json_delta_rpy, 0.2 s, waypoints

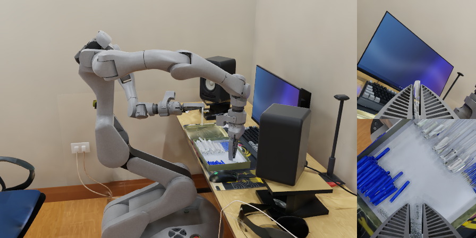R 584 -178 31, -4 3 -100, 58 81 0, 22. L 491 125 193, 96 -27 11, -28 -77 57, 11. Camera 108 -1759 819, 13 93 -34, 99 -13 0

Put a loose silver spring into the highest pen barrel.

{"right": {"position": {"x": 2.2, "y": -0.8, "z": 1.9}, "rotation": {"roll": 0.0, "pitch": -0.3, "yaw": -0.3}, "grip": 0.20}, "left": {"position": {"x": 0.2, "y": 0.1, "z": 0.5}, "rotation": {"roll": 0.1, "pitch": 0.0, "yaw": 0.0}, "grip": 0.00}}
